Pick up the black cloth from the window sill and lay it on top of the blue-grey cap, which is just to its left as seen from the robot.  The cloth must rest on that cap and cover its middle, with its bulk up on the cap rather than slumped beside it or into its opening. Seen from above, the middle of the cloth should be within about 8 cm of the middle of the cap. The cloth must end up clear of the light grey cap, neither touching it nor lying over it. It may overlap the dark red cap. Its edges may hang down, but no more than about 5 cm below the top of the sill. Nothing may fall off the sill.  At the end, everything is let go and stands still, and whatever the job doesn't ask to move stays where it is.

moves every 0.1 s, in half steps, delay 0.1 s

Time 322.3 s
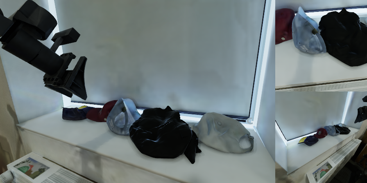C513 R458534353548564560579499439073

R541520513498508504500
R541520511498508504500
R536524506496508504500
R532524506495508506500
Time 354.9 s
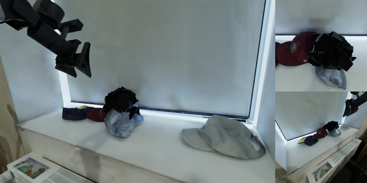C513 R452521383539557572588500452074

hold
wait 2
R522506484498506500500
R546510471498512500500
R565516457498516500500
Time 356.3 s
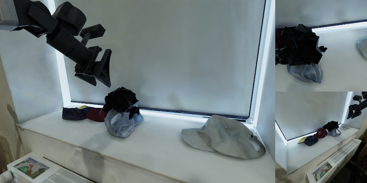C513 R474530369551561561576501435074

R559494458505516494500
R568502455503518494500
R555496462502514496500
R561502463502514496500
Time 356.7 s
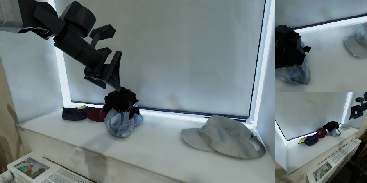C513 R483531362557560556570501428074

R562514465502514496500
R573526462500516498500
R560526467498514498500
R560526467498514498500
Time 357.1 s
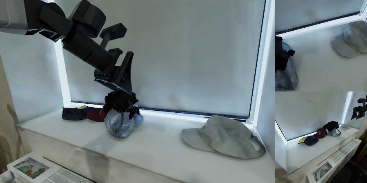C513 R493534356562559552563501423074

R560522469500512498500
R564520467500514496500
R562520465500514496500
R552514470500512496500
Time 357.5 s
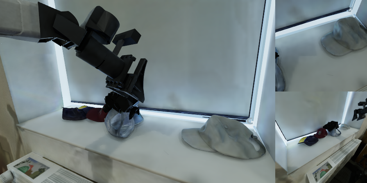C513 R502539351565560547558501418074

R541508479500508496500
R532506484500508496500
R528506485498506498500
R526502487498506498500
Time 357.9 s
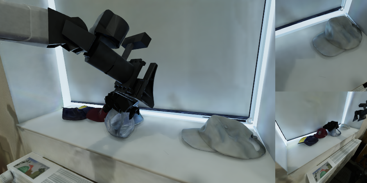C513 R507541348567559544554501416074

R526500485498506498500
R526494485500506496500
R526488487501506494500
R525484489501506494500
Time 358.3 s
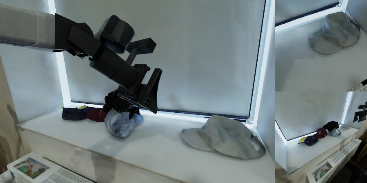C513 R509545346567561542552501415074

R521484492501504494500
R519482494501504494500
R517478494501504494500
R515474496503504492500
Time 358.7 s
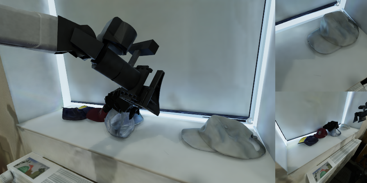C513 R510546345567561541552501414074

R515474496503504492500
R515474496503504492500
R513476495501504494500
R510478497
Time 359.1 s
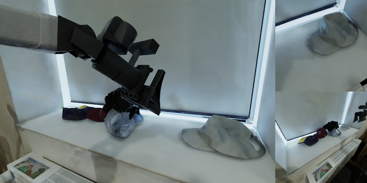C513 R511545345568560541551501414074

R506484499
R500498496
R498506496
R498506496
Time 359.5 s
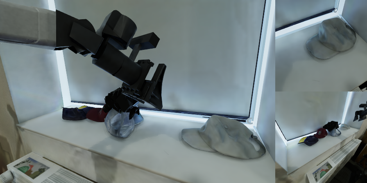C513 R513542346570558542551501414074

R496506498
R496506498
R496506498
R496506498
R496506498
R496506498
R496506498
R496506498
R496506498
R496506498
R496506500
R498504500
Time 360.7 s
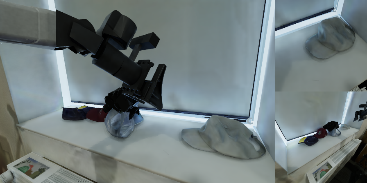C513 R513542345570558541550500413074

R498504500
hold
hold
hold
R522520501502500496460
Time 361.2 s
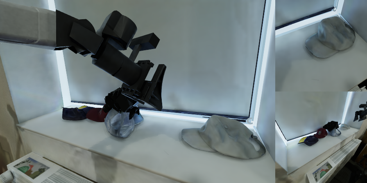C513 R513542345570559541550500414074

R544536501505502493460
R566554504508504487460
R580562507510506483468
R583558512512506479489
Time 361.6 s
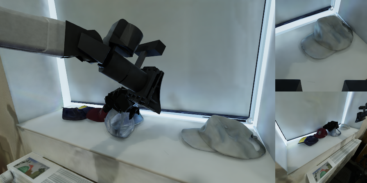C513 R518549344571558539548500412014

R567528516514502480500
R569516516515502476507
R575514517517502474505
R585526518517504472505
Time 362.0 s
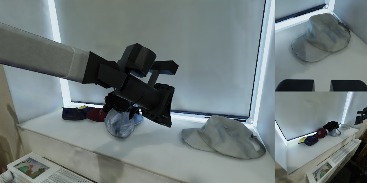C513 R527558344575554538546499411002

R569528514515502478505
R569528514514502480505
R573518516515502476505
R584516520517502472505
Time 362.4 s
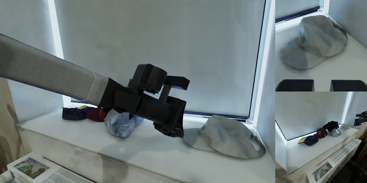C513 R536568344579549537543500410002

R574500519517502474505
R578492519517502472505
R584484520520502468505
R594486523520504464505
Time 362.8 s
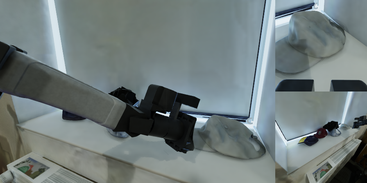C513 R547579345582543537540500409002

R576488519518502470505
R573498516517502474505
R577500515517504474505
R567486516517502474505
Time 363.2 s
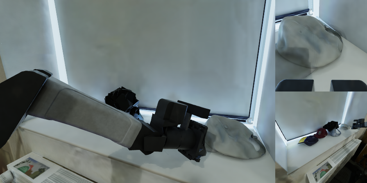C513 R556585346586536536539501408002

R556486517515502476505
R550488520514500480505
R555486527515500478505
R553492528515500478505
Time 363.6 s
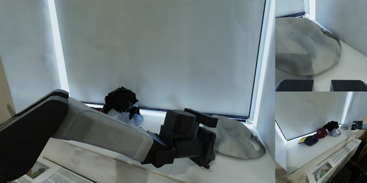C513 R564590348588530536538501407002

R545500527512500481505
R541504529512498483505
R522502533510496487505
R504504537507494493505
